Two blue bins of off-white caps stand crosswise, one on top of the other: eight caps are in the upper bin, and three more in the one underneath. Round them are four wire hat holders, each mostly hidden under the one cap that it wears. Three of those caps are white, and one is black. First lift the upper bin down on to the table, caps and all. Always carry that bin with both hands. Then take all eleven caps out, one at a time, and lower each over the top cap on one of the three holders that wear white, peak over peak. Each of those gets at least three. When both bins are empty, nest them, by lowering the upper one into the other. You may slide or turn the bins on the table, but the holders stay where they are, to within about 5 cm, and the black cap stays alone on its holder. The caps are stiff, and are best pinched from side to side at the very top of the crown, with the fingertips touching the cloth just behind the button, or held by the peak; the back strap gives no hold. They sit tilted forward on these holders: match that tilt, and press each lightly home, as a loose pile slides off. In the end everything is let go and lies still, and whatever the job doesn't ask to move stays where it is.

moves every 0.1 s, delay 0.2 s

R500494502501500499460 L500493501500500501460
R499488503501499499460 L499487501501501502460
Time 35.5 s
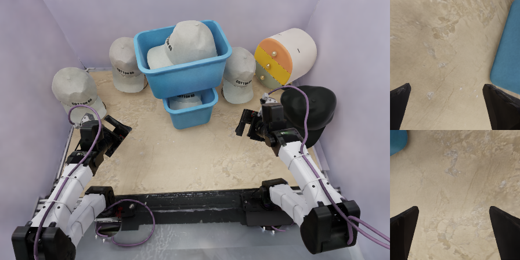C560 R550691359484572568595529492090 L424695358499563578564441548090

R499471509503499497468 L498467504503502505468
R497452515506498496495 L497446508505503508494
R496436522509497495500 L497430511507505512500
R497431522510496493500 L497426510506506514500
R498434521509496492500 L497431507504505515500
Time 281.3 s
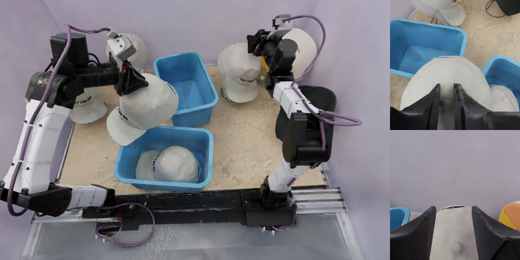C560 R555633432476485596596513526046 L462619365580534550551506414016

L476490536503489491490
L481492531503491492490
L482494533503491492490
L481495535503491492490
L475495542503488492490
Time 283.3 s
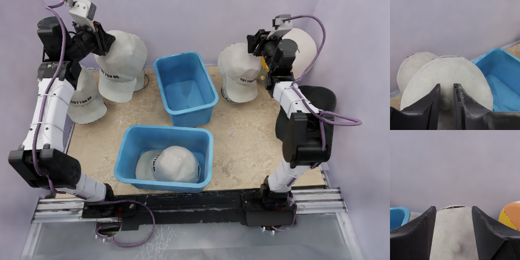C560 R555633432476485596596513526046 L429617412538510592592506462016

L483521545510480498490
L486522543510482498490
L488524540509485497490
L490525537508488497490
L493521528507492497490
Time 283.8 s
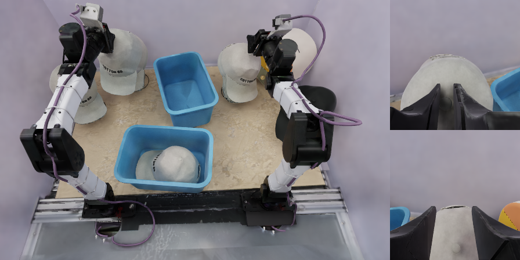C560 R555633432476485596596513526046 L422629429516505599598509484016

L496520525507494498490
L497517522507496498490
L498515520506497498490
L499515517505498498490
L499513514505498499490
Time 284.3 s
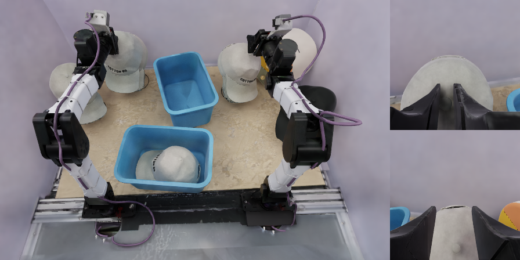C560 R555633432476485596596513526046 L420639439510502599599508490016

L500510511505498499490
L500510510504497499490
L500509508504497500490
L500510508503498500490
L500510507503498500490
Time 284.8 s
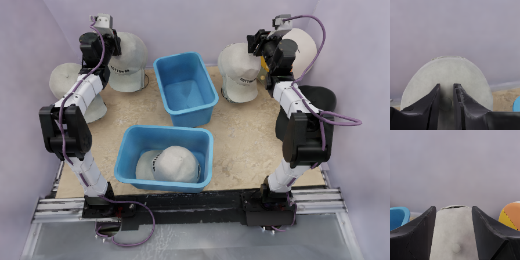C560 R555633432476485596596513526046 L420643443509501600599508491016

L499511507503498501490
L499510506503498501490
L499508505502498501490
L499507503
L499506502
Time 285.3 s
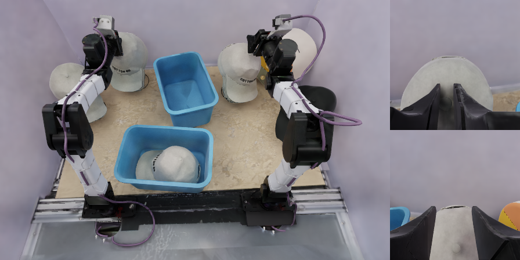C560 R555633432476485596596513526046 L420645444509499600599508491016

L499506502
L499506502
L499506502
L499505501
L499504501
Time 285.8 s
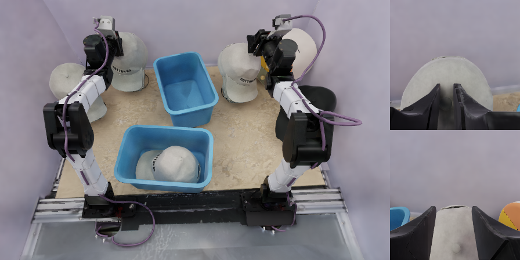C560 R555633432476485596596513526046 L420645445508498600599508492016

L499503500
L499502500
L499503500
L499503500
L499502500
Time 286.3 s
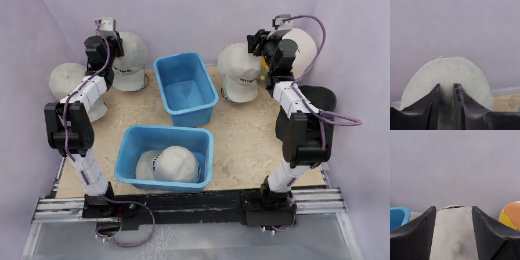C560 R555633432476485596596513526046 L421645445508497600599508493016

L499503500
L499502500
L499502500
L499502500
L499502500
L499502500499500500531
L499502500499500500531
L499502500499500500528
L501502500
L502502500
L502501500
L502501500
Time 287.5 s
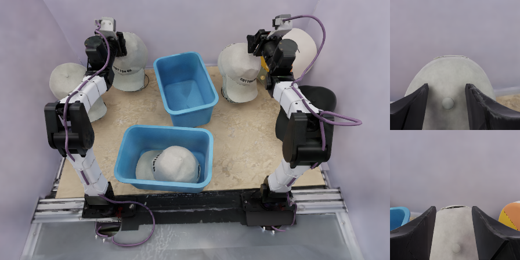C560 R555633432476485596596513526046 L420646445506497600599509494046

L501497500
L501493500
L501481500
L502468500
L502453499
L502441499
L501454498
L502472497
L502491497
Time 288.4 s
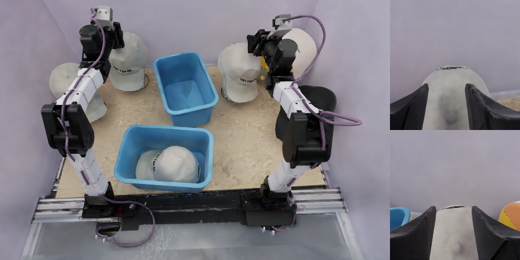C560 R555633432476485596596513526046 L420632446506497600599509494046

L502495497
L501491498
L501488498
L501487498503500499500
L501487498503500499500
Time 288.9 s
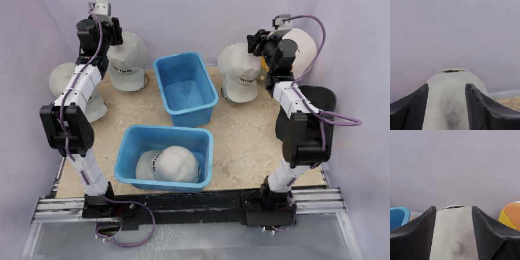C560 R555633432476485596596513526046 L420633446506501600599509494046

L500487498503500499500
L500488498503500499500
L500491498
L501493498
L500494498
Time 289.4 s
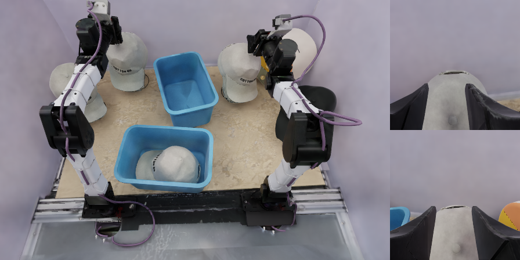C560 R555633432476485596596513526046 L420632446506500600599509494046

L500492494502503500500
L500491489501505501500
L501494474501510502500
L501500461500514502500
L498507459499514503500
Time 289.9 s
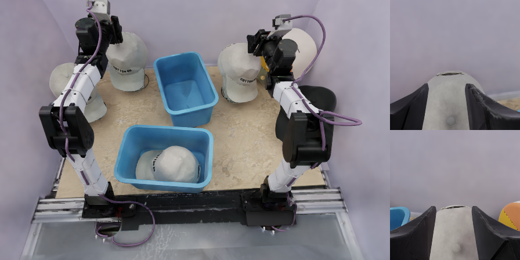C560 R555633432476485596596513526046 L421630445509499600599509491046

L497507459500516503500
L500511460500517504500
L502519457499519504500
L503520455499519504500
L504518453500519505500
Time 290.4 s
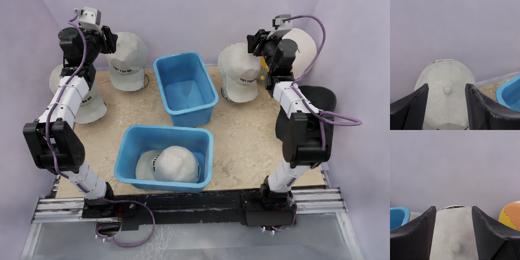C560 R555633432476485596596513526046 L420630427527500596596509474046

L504518452501520505500
L507519452500520506500
L509522453500520506500
L511525454498520506500
L510523468498515505500
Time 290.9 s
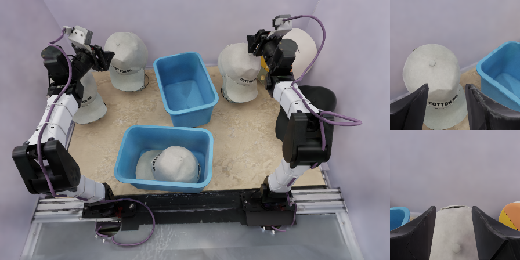C560 R555633432476485596596513526046 L421633408545500589588512455046

L511525468497515506500
L513530466495515506500
L514537459492516506500
L517538455491516507500
L520538455491517507500
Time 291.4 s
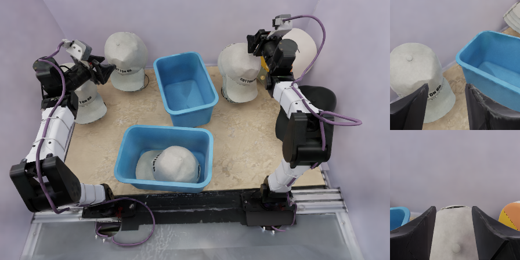C560 R555633432476485596596513526046 L425634396559501581579518442046

L522541456490517507500
L523544457488517507500
L525546458487517507500
L528547458486517507500
L531547457486517508500
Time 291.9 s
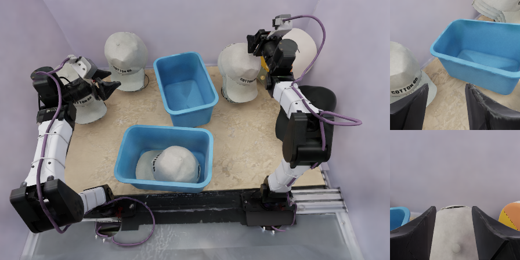C560 R555633432476485596596513526046 L432638381571509569566524429046

L533547457486517508500
L532547457486516508500
L532546458486515508500
L531546459485514509500
L530545461485513510500
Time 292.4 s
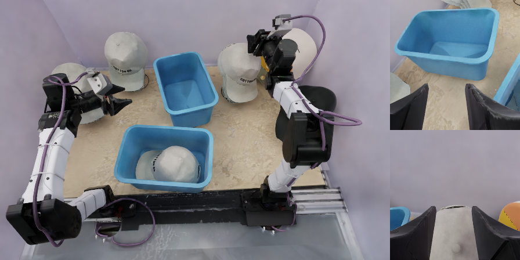C560 R555633432476485596596513526046 L444645367582520554549525417046

L518540473487508508500
L517540474487507509500
L519540473487508510500
L525542468487510511500
L529543465487512512500
